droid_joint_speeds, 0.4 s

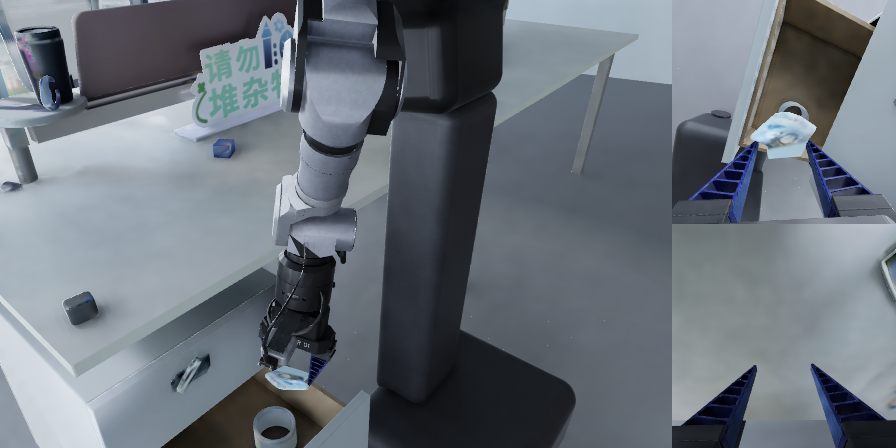R joints -57 -62 55 -95 -76 84 -49, 366 -270 371, 0 -1 -100, 5 -100 1, 71. L joints 29 41 -35 -83 -2 34 -65, -44 394 81, 2 22 -97, 94 34 9, 63. Camera -506 823 754, 55 -66 -51, -76 -65 0

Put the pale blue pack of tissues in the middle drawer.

[0.00, 0.00, 0.00, 0.00, 0.00, 0.00, 0.00, 0.31, -0.34, -0.37, -0.03, 0.84, -0.13, -0.36, 0.00, 0.78]
